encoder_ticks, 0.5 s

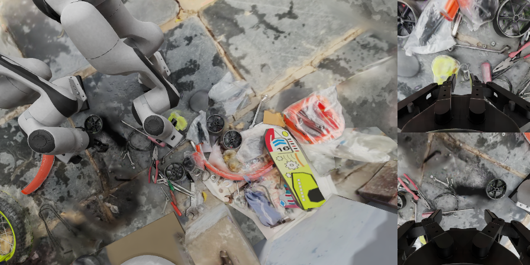R joints 22 -29 11 -153 10 122 35, 296 -39 260, -6 3 -100, -80 -59 3, 85. L joints 27 -22 -30 -165 -17 144 -67, 341 257 152, -1 1 -100, 57 -82 -2, 29. Camera 467 375 1170, -8 2 -100, 29 96 0
2301,1716,2170,307,2160,3431,2449,85,2353,1801,1705,171,1850,3687,1290,29

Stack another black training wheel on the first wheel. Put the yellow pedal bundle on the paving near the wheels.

2413,2022,2247,504,2162,3493,2243,85,2561,1997,1791,342,2017,3697,1284,29
